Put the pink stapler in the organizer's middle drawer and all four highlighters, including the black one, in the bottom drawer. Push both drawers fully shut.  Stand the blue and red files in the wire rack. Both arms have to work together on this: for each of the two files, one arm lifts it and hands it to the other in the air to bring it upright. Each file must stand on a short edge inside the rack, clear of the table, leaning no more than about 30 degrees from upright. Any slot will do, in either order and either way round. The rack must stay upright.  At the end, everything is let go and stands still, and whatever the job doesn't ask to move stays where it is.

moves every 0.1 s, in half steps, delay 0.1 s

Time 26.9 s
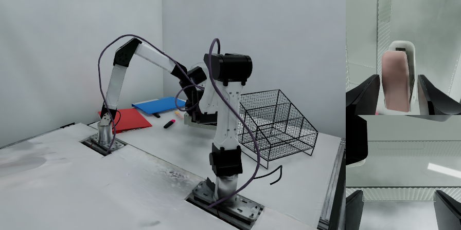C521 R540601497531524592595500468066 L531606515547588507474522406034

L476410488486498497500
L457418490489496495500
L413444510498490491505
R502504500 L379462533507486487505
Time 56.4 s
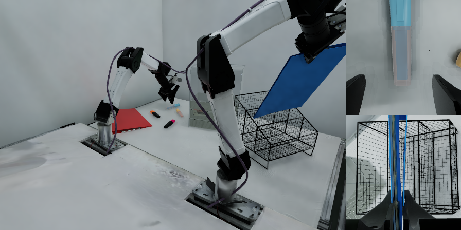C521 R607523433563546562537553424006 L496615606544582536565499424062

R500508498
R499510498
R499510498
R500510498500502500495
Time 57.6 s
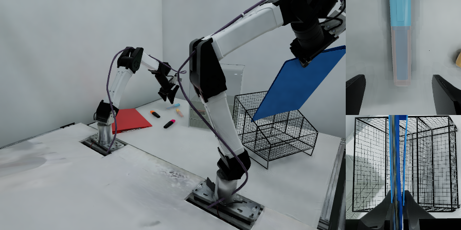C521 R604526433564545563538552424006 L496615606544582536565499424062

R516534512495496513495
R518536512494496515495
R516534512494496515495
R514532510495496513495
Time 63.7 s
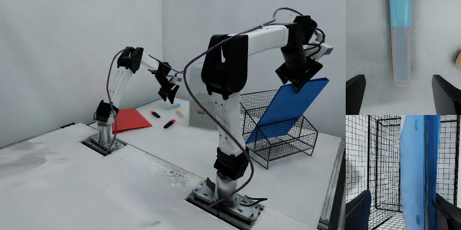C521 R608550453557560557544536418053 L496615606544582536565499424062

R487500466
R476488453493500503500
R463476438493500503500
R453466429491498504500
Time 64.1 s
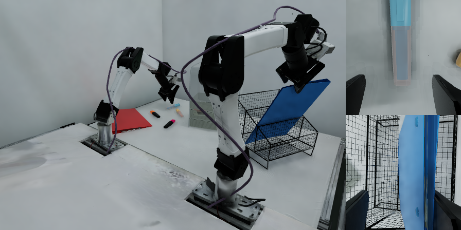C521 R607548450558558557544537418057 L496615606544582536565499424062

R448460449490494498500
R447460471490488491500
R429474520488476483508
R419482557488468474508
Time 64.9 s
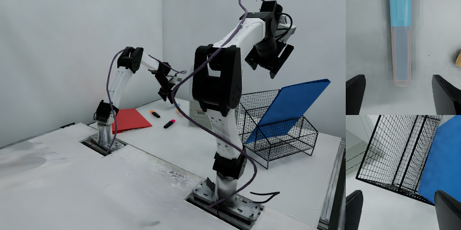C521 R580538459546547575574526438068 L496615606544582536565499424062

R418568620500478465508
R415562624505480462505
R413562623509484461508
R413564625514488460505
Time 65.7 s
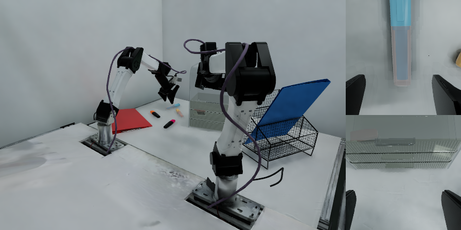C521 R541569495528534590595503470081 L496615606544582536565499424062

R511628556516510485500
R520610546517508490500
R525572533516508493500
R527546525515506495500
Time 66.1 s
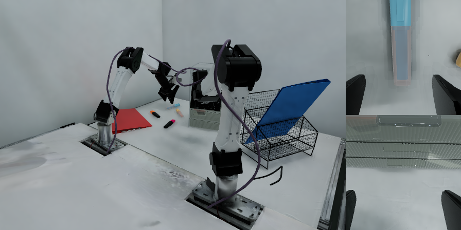C521 R540589501529531590595499470081 L496615606544582536565499424062

R527522517511506496500
R522516509507506496500
R518518502501504494500
R515526495495504495500
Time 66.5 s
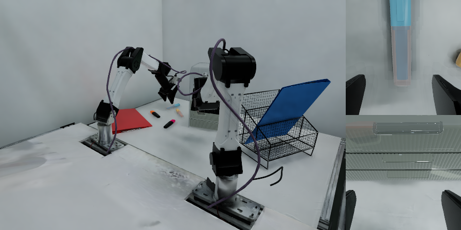C521 R541590505530522593595503469081 L496615606544582536565499424062

R516532492491504494500
R517534490489504493500
R517536490489504493500
R517536490489504495500
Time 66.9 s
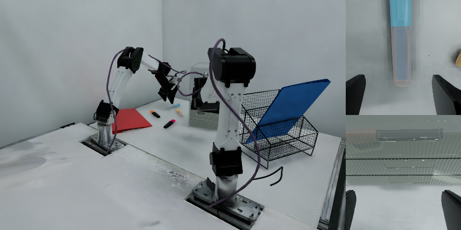C521 R541589505530521593595503469081 L496615606544582536565499424062

R517538490489506495500
R517538490487506495500
R517536490487506495500
R517536490487504495500
R517538490487504495500
R517536490487504495500
R517538490487506495500
R517536490487506495500
R517536490487506495500
R517536490487504495500
R517536490489504495500
R517538490487504495500
R517538490487506495500
R517536490487506495500
R517536490487506495500
R517538490487506495500
R517536490487504495500
R517536490487504495500
R517538490487504495500
R521564497487506495500
R523590506487506495500
R526614510487506495500
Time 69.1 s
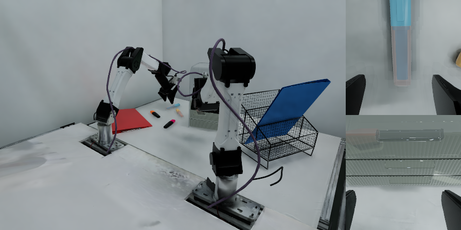C521 R541591506530521593595503469081 L496615606544582536565499424062

R528624511489504495500
R528608513493504494500
R526592519
R526568521
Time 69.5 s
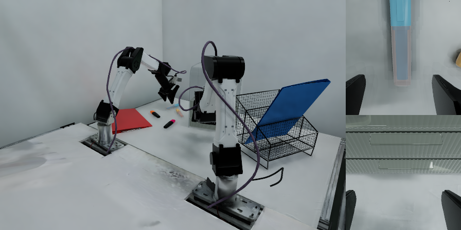C521 R543608508531526592595500468081 L496615606544582536565499424062

R525548524
R527520533503504497500
R526502539505504497500
R527500535
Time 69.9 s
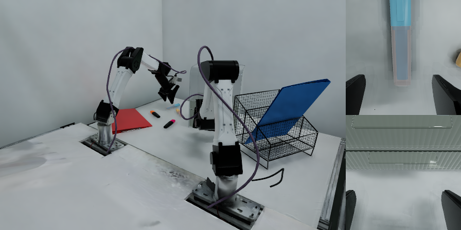C521 R545615511531525592595500468081 L496615606544582536565499424062

R525508526
R524516520493504496500
R523520518491504496500
R522524513489504495500
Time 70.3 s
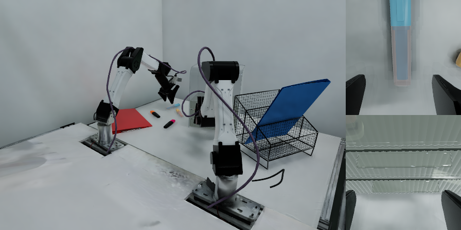C521 R546611517531521593595503468081 L496615606544582536565499424062

R521530507487504495500
R519536498485504494500
R520538494485504494500
R518538494487504495500
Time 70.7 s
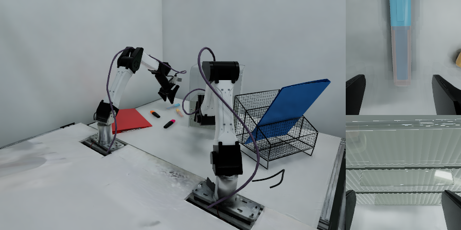C521 R547610519530520593595503468081 L496615606544582536565499424062

R518536494487504495500
R518536494487504495500
R518532494487504495500
R518532494487504495500
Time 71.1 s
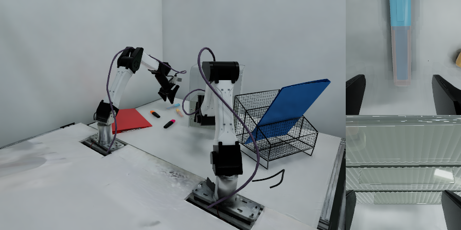C521 R547610519530521593595503469081 L496615606544582536565499424062

R518532494487504495500
R518532494487506495500
R518532494489506495500
R518530494488504497500
R514526495490504498500
R514522495490504498500
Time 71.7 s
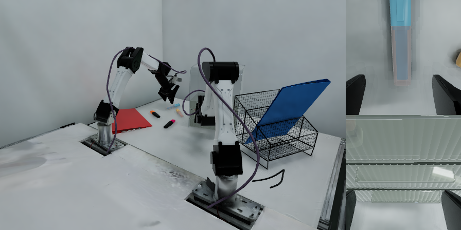C521 R547612519530522593595501468081 L496615606544582536565499424062

R511522496493504496500
R511520496493504496500
R511518496493504496500
R511518498492504498500
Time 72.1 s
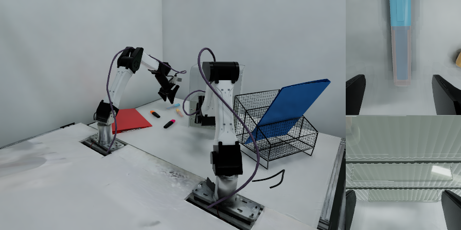C521 R548612518531523592595501468081 L496615606544582536565499424062

R511518498494504499500
R509518498494502499500
R509518496494502499500
R509518496494504499500
R511518496495504497500
R511518496495504497500
R511518496494504499500
R509518496494504499500
R511518496494504499500
R511518496494504499500
R509518496494502499500
R509518496494504499500
R511516496494504499473
R514516495494504499473
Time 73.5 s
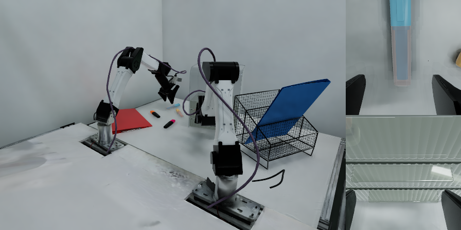C521 R548612518531523592595501468078 L496615606544582536565499424062

R514514495494504499479
R509512496494502499490
R508510494494502499490
R509510490494502499490
R502510476
R497510462
R487512435
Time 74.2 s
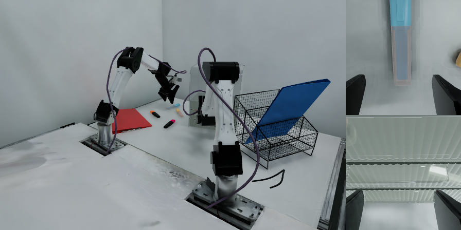C521 R548612518532523592595500467066 L496615606544582536565499424062

R479512415494502499490
R476514402494504499490
R474514401494504499490
R479514413494504499490
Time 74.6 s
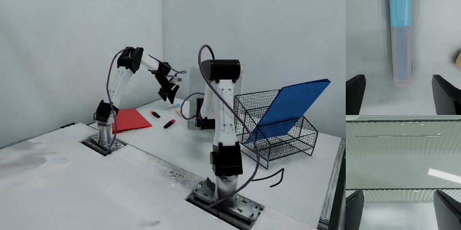C521 R544612506531523592595500468066 L496615606544582536565499424062

R484514426494504499490
R492512449494504499490
R496512464494504499490
R502512476494504499490
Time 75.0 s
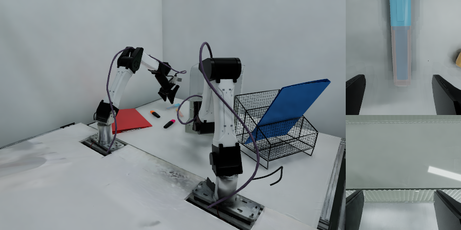C521 R542612499531523592595500468066 L496615606544582536565499424062

R503512478494504499490
R503512478494504499490
R503512478494504499490
R503512480494504499490
R505512481494504499490
R505512481494504499490
R503512480494504499490
R505512481494504499490
R505512481494504499490
R503512480494504499490
R503512480494504499490
R505512481494504499490
R505512481494504499490
R505512481494504499490
R503512480494504499490
R503512480494504499490
R504512482494504499490
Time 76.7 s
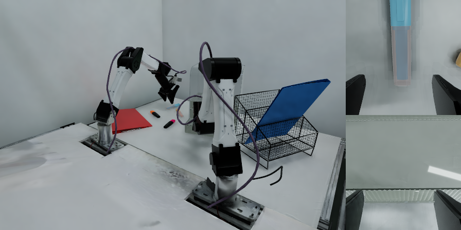C521 R541612498531523592595500468066 L496615606544582536565499424062

R506512485494504499490
R506512485494504499490
R506512485494504499490
R506512485494504499490
R505512487494504499490
R507512489494504499490
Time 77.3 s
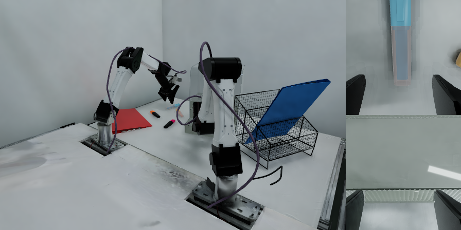C521 R541612498531523592595500468066 L496615606544582536565499424062

R506512491494504499490
R508512492
R508512492 L502506500
R508512492 L501512502500498500500
R508512492 L501514502
R508512492 L503520505
R508512492 L503526505
R508512494 L503530503498496501500
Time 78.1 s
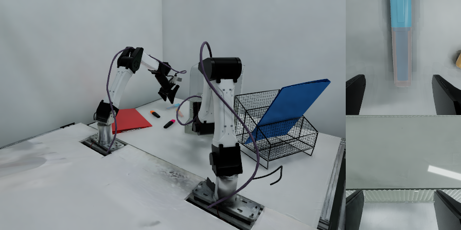C521 R541612497531523592595500468066 L496615606544582537565499424062

R508512494 L501538502
R508512494 L501544502496494501500
R508512494 L502548500496494501500
R508512494 L502554500495496503500
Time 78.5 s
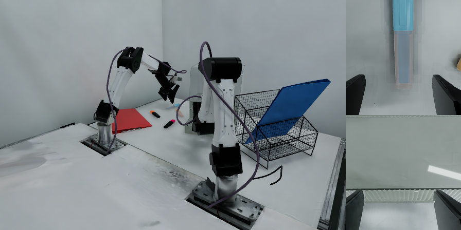C521 R541612497531523592595500468066 L496614607544581538566499425062

R506512493 L499562496495496503500
R506512493 L499564496493496504500
R506510493 L499568494493498504500
R508510494 L499566496493498504500
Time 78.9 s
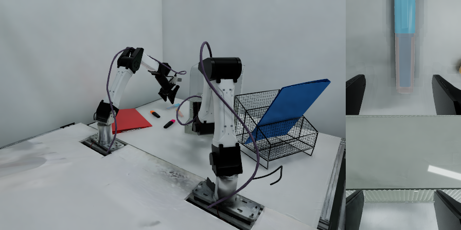C521 R541612497531523592595500468066 L496616607544581539567500425062

R508510494 L501564496493498503500
R506510493 L499564494493498503500
R505510495 L499568494493498503500
R505510495 L500566492493498504500
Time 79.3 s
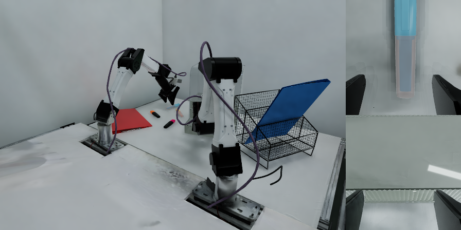C521 R541612497531524592595500468066 L496619608544581539567500426062

R506510493 L500568492493498504500
R505510495 L500568492493498504500
R505510495 L498566491493498503500
R506512493 L498568491493498504500
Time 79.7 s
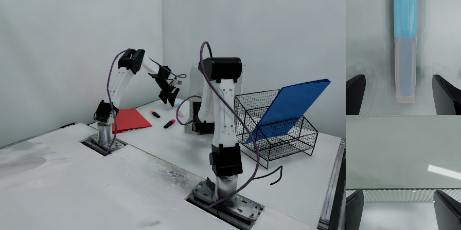C521 R541612497531524592595500468066 L496621608544581539567500426062

R505510495 L498568491493498504500
R505510495 L500566492493498503500
R508510494 L498568491493498503500
R507510496 L498568491493498504500
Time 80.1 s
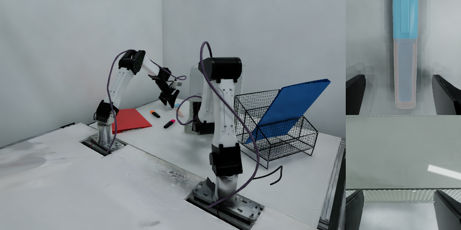C521 R541612497531524592595500468066 L496624608544581539567500426062

R505510495 L500566492493498504500
R505510495 L498568491493498504500
R505510495 L498566491493498503500
R508510494 L498570489493498504500
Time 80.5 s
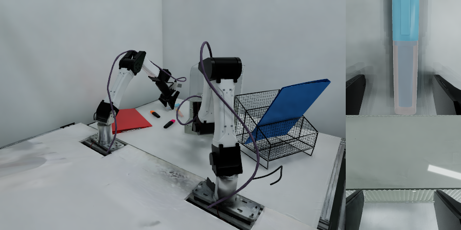C521 R541612497531524592595500468066 L497625608544580540567500426062

R505510495 L495576485491498504500
R505510495 L494582482488498505500
R505510495 L492586480488498507500
R505510495 L500500500500500500500
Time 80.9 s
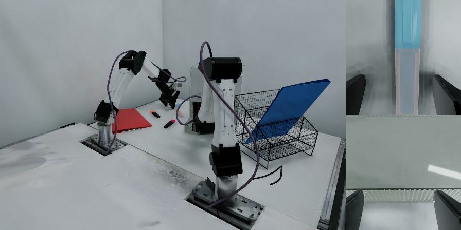C521 R541612497531524592595500468066 L498625610546578542567501426062

R505510495 L500500500
R505510495
R507510496 L499504498
R506510493496502499519 L499504498498500501460
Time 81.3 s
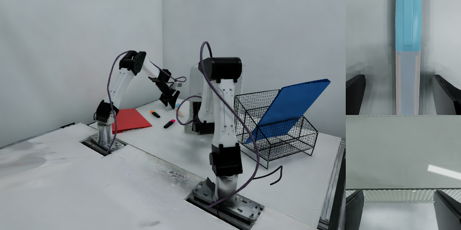C521 R541612497531524592595500468066 L498625610546578543567501426062

R504510493497502497519 L499504498498500501460
R499508479497502497516 L499504498500500502460
R484490480 L500502500500500500483
R475472465508496502500 L500490500500500500487
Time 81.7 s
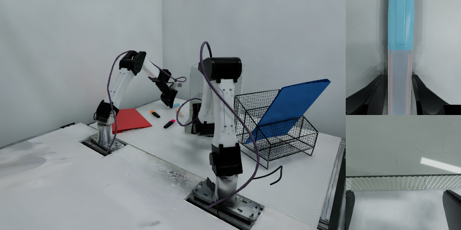C521 R543616493535529589594496465084 L498625610546578542567500426022

R462448460513494505500 L500478500500500500488
R456422461519494507500 L498454481500508502488
R458412461519496507500 L499432463499514504490
R463422458515498506500 L492426412502536509490
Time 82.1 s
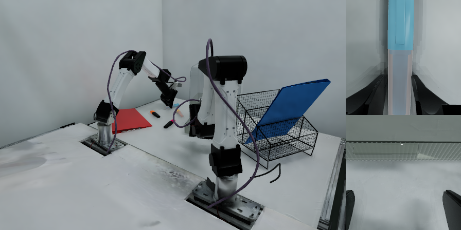C521 R538611483534528590594495466084 L497624608545580540567500425021

R467432455509498506500 L490428366505556512490
R474454463505500505500 L483448319505574514490
R480470473 L482464305507584514490
R487488487 L482476305509586512490
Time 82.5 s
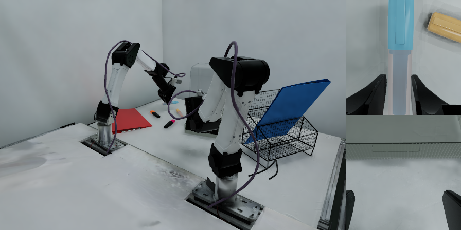C521 R535601477534524591594498466084 L494613590549581532550505413021

R491498496 L480480306510588509490
R491494504 L488480306511588505490
R486488509507494506500 L495480304512588503490
R485482513509494506500 L512486303514586501490
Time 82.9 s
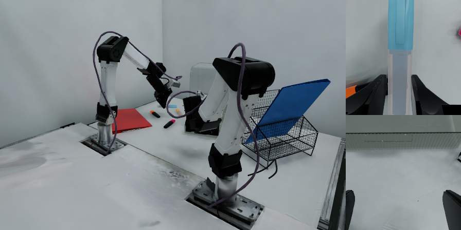C521 R536603474536527589593494464084 L490608556555582515507513401021

R482480516511494507500 L522494302512584501490
R482480516511494507500 L552500315514576501490
R482480516511494507500 L573504330516566502490
R481480518510494509500 L608504363520548501490
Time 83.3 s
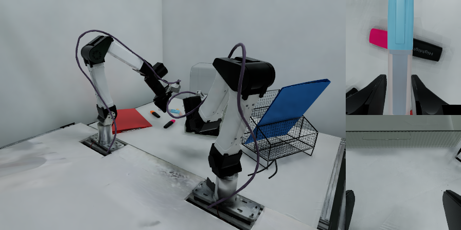C521 R536603474536527589593494464084 L495604530559581500472521406021

R481480518510492509500 L630506393525528498490
R481480518510492509500 L651504427525508491490
R481478518510492509500 L673498448523494483490
R479478518510492509500 L678490470518488476490
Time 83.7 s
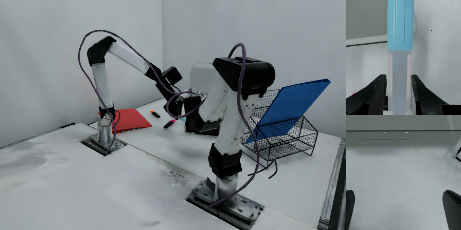C521 R536603474536528589593494464084 L512606508557582495450529418021

R479478518510492509500 L674486477517484471490
R479478520510492509500 L650490490512486474490
R479478520512492509500 L634494497509488478490
R479478520512492509500 L603496506507492481490
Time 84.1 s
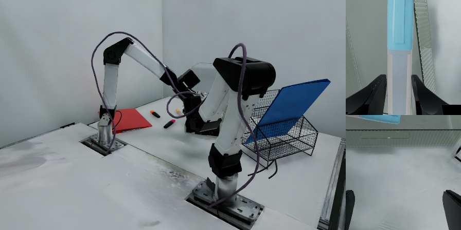C521 R536603473536528589593493464084 L535605502564577502454540420021

R479478520512492509500 L586496512506494485490
R479478520512492509500 L567506512505496489490
R479478520512492509500 L559512512504500491490
R479478520512492509500 L555526513504500491490
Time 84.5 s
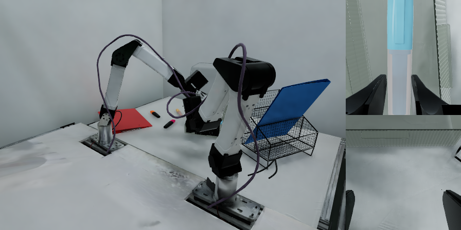C521 R536603473536528589593493464084 L545605503568573504458544421021

R479478520512492509500 L548538515504502493490
R481480518511494507500 L547540519504502493490
R486484515509496506500 L547540519506504493490
R489488512505496503500 L548534522506504491490
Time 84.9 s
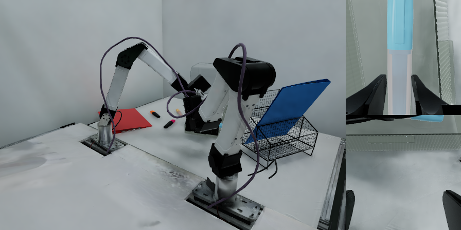C521 R535602474535526590594496465084 L548611504568573504457544421021

R489490510505496503500 L548528522504504491490
R489490510503496503500 L547526519504506491490
R489490510503496503500 L543524518502506490490
R489490510503496503500 L538518513502506490490
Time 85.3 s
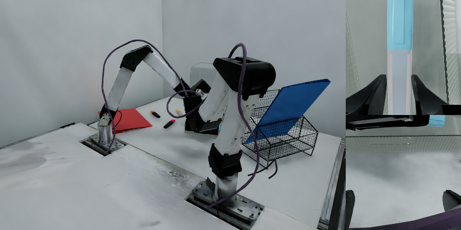C521 R535602475534526590594497465084 L551616506568573505457546422021

R489490510 L533512510502504492490
R492490508 L529506507502504492490
R492490508 L528504504502504492490
R492490508 L528506504501504494490
